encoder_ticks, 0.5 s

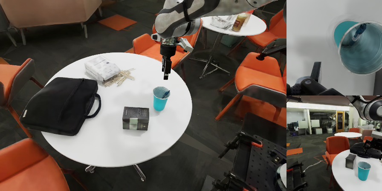R joints -6 43 -16 -89 20 120 -62, 626 -192 199, -13 16 -98, -50 84 21, 88. Camera 396 462 739, 32 -62 -71, -85 -52 7
1976,2539,1866,1032,2274,3414,1341,88

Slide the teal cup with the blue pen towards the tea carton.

1957,2565,1878,1074,2286,3394,1327,88
